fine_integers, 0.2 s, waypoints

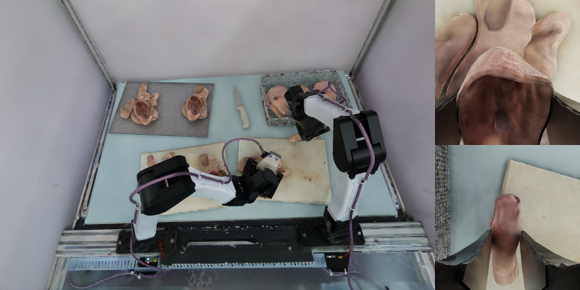R 364 -294 67, 16 -53 -83, -98 -14 -10, 31. L 208 -105 28, 69 -44 -58, -56 -83 -4, 76. Camera -200 16 931, 53 4 -85, -2 -100 -6
36354,-29414,6668,20502,-18331,7112,3111,20779,-10509,2821,24826,-7920,12931,7559

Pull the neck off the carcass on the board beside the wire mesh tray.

34652,-29192,4354,19527,-20082,4237,1105,20026,-9038,900,25610,-8644,12232,5396
